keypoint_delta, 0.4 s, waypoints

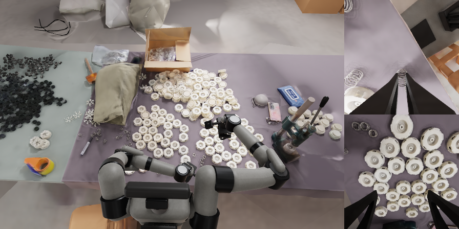R 286 1029 562, 0 100 -1, 0 1 100, 79. L 84 1180 353, 1 100 -1, -58 0 -81, 11. Camera 1203, 0 83 56, 100 0 0

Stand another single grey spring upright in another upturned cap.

R500500500500500495500500504 L497479501503500507495500497
